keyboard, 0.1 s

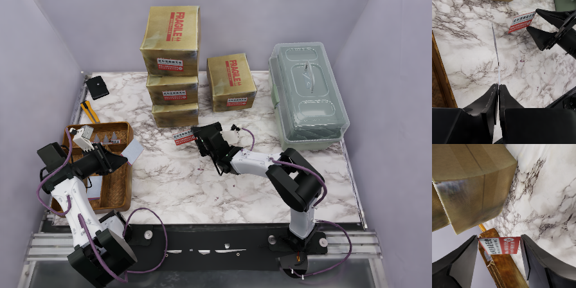R -66 893 500, -29 52 80, 26 85 -46, 52. L -307 804 359, 53 43 73, 75 -64 -17, 0. Camera 982, 1 89 46, 100 -1 0

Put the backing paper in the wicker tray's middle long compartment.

R> a4 f4 w4 i3 e2 j1 x6 L> a12 r1 s4 q2 j3 x1
